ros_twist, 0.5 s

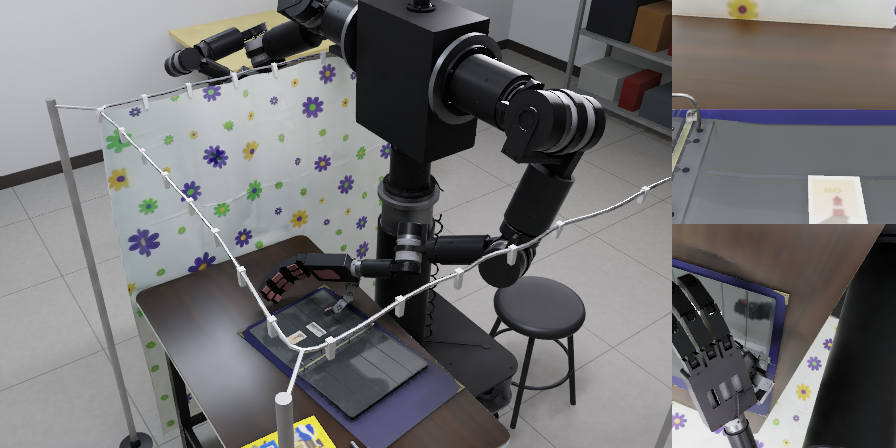R 171 -556 351, -1 -2 -100, -66 75 -1, 117, tips -37 85 167, 69 210 227, 65 238 202, 64 257 169. L 337 19 66, 8 -25 -96, -92 35 -17, 117, tips -31 -93 163, 57 -217 210, 49 -244 186, 44 -261 153. Camera 1128 1295 1386, -46 -68 -56, -83 56 0

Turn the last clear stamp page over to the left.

right_twist: {linear: {x: 0.000, y: 0.000, z: 0.000}, angular: {x: 0.00, y: 0.00, z: 0.00}}
right_gripper: {position: 0.117}
right_thumb: {thumb_x: 0.000, thumb_y: 0.000, thumb_z: 0.000}
right_index: {index_x: 0.000, index_y: 0.000, index_z: 0.000}
right_middle: {middle_x: 0.000, middle_y: 0.000, middle_z: 0.000}
right_ring: {ring_x: 0.000, ring_y: 0.000, ring_z: 0.000}
left_twist: {linear: {x: -0.008, y: 0.007, z: -0.005}, angular: {x: 0.04, y: -0.11, z: 0.03}}
left_gripper: {position: 0.117}
left_thumb: {thumb_x: 0.000, thumb_y: 0.000, thumb_z: 0.000}
left_index: {index_x: 0.000, index_y: 0.000, index_z: 0.000}
left_middle: {middle_x: 0.000, middle_y: 0.000, middle_z: 0.000}
left_ring: {ring_x: 0.000, ring_y: 0.000, ring_z: 0.000}
